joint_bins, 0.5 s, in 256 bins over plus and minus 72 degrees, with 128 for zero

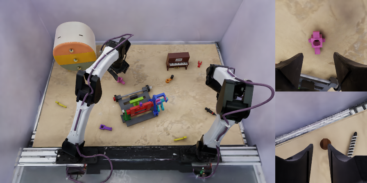R joints -11 106 70 -66 59 109, 268 -489 93, -28 -82 -50, -93 36 -6, 30. L joints -25 141 133 -76 -15 -71, 454 112 67, 19 19 -96, 73 -68 1, 62. Camera -162 13 966, 49 -1 -87, -1 -100 0

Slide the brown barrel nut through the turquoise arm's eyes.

127 130 125 134 128 128 82 128 128 129 127 128 128 177
